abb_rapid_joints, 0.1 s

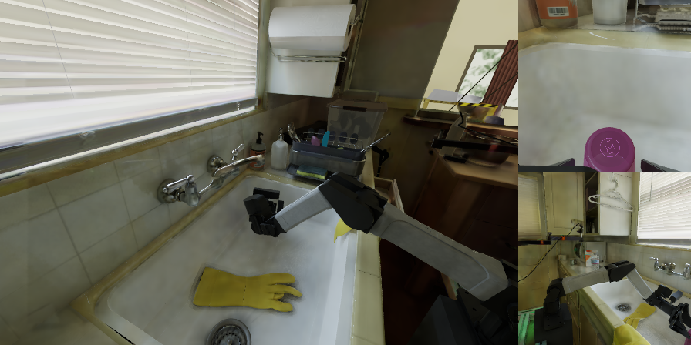R joints -12 168 117 22 61 26, 568 -265 72, 23 -94 -24, -97 -24 0, 74. Camera 324 385 600, 37 -82 -43, -90 -43 5
MoveAbsJ [-12.2,167.9,116.9,21.9,60.7,25.6], vmax, fine, tool0;
g_MoveTo 73.6;

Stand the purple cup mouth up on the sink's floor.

MoveAbsJ [-13.3,171.1,120.7,21.5,58.7,23.9], vmax, fine, tool0;
g_MoveTo 73.7;
